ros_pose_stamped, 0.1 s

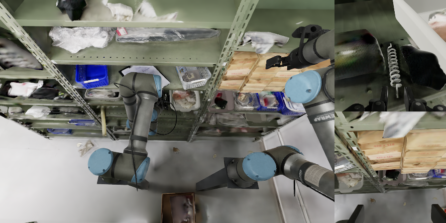R 374 -410 918, 48 1 -88, -2 -100 -2, 88. L 575 107 270, 73 -23 -64, -30 -95 0, 25. Camera -138 45 1442, 48 2 -88, 3 -100 -1
right_pose: {position: {x: 0.3740, y: -0.4103, z: 0.9184}, orientation: {x: -0.969, y: 0.012, z: -0.246, w: 0.007}}
right_gripper: {position: 0.0876}
left_pose: {position: {x: 0.5746, y: 0.1073, z: 0.2705}, orientation: {x: 0.895, y: -0.136, z: 0.421, w: 0.066}}
left_gripper: {position: 0.0252}

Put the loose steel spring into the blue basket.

left_pose: {position: {x: 0.5786, y: 0.1053, z: 0.2697}, orientation: {x: 0.895, y: -0.136, z: 0.420, w: 0.066}}
left_gripper: {position: 0.0250}
